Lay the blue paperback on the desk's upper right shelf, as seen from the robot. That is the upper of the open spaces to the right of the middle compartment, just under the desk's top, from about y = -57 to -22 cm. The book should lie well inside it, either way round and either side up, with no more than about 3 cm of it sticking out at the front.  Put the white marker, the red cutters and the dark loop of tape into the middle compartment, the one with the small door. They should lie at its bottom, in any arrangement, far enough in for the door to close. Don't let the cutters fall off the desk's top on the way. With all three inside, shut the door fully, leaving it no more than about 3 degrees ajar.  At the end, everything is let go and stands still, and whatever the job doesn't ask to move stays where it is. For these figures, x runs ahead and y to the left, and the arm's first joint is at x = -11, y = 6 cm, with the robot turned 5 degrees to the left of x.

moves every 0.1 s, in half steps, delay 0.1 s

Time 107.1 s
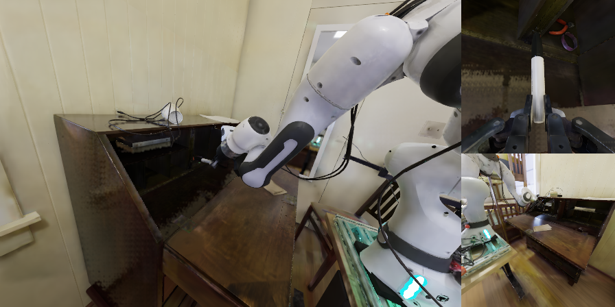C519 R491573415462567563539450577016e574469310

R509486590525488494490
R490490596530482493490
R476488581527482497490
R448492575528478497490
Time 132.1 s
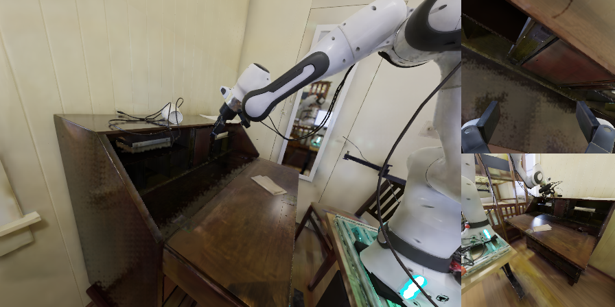C519 R484539429456581540505458591089e602447347

R508508494
R500506500
R495504502
R494502504
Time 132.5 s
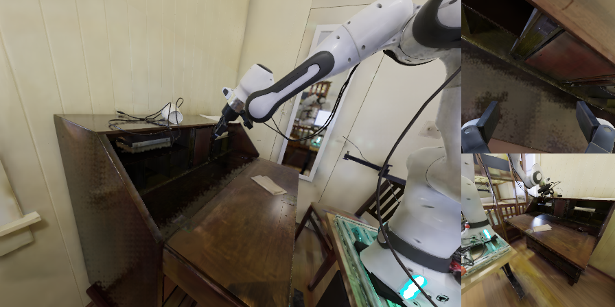C519 R486540428457581539504459591089e604446346

R492500504
R494502504
R494502504
R494502504
R494502504
R494502504
R494502504
R494502504
R494500504
R497500503
hold
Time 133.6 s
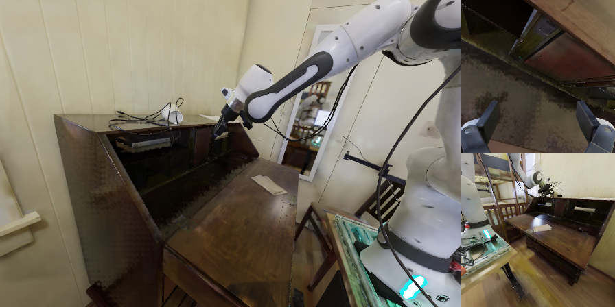C519 R485540428456581539504458591089e603446346

hold
hold
hold
hold
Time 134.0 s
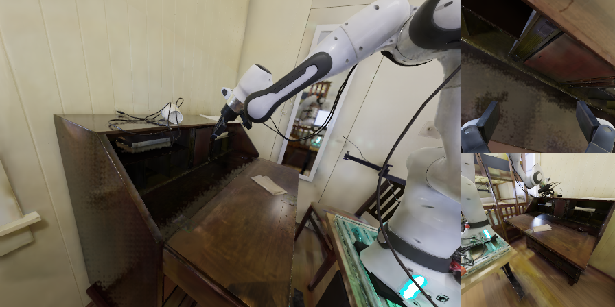C519 R485540429456581539504458591089e603446346

hold
hold
hold
hold
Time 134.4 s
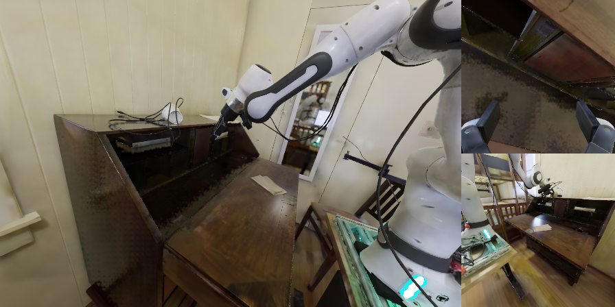C519 R485540429456581539504458591089e603446346

done
